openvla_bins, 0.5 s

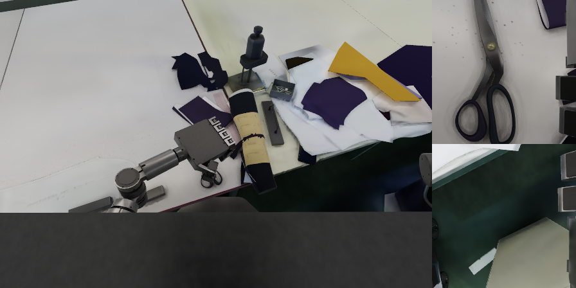R 803 -67 597, -40 36 84, -51 -85 13, 64, tips -107 -38 151, -135 -104 151, -114 -126 153, -51 -80 41, -35 -101 41. L -13 71 670, -13 54 83, 22 -80 56, 64, tips -108 47 147, -130 113 147, -108 133 150, -47 84 40, -29 104 40. Base. Head 0 61. Camera 763, -1 -48 -88

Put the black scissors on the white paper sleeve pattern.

128 128 128 128 128 128 97 128 128 128 128 128 128 128 128 128 128 128 128 128 128 128 148 126 135 128 127 131 92 128 128 128 128 128 128 128 128 128 128 128 128 128 128 128 128 128 128 128 128
